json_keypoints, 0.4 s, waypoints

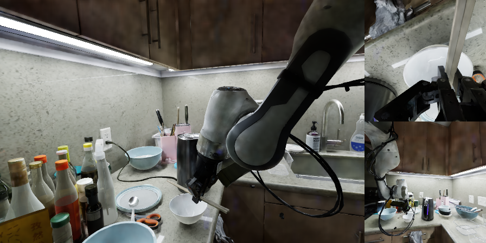R 559 138 107, 33 5 -94, -13 99 1, 13. Camera 173 464 419, 80 -58 -15, -59 -81 -4
{"arm": {"points": [519.9, 132.1, 220.0, 561.4, 122.0, 106.7, 557.0, 154.4, 106.9]}}

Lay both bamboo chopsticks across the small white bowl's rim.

{"arm": {"points": [543.9, 131.8, 197.2, 584.3, 127.2, 83.8, 581.6, 147.4, 83.9]}}
